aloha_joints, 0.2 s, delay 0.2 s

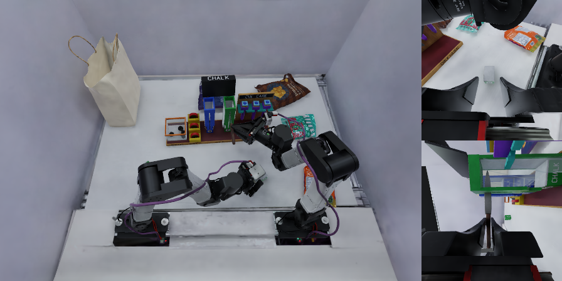R joints 20 101 27 74 -30 90, 332 -56 173, 64 77 -1, -1 0 -100, 12. L joints -76 112 41 55 -16 -4, 162 -143 68, 50 -82 -27, -86 -52 0, 52. Camera -171 40 954, 49 0 -87, -1 -100 0
[-1.322, 1.947, 0.709, 0.956, -0.285, -0.072, 0.65, 0.351, 1.755, 0.464, 1.291, -0.522, 1.569, 0.15]

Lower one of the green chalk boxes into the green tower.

[-1.307, 1.961, 0.712, 0.977, -0.256, -0.061, 0.66, 0.351, 1.755, 0.464, 1.291, -0.522, 1.569, 0.00]
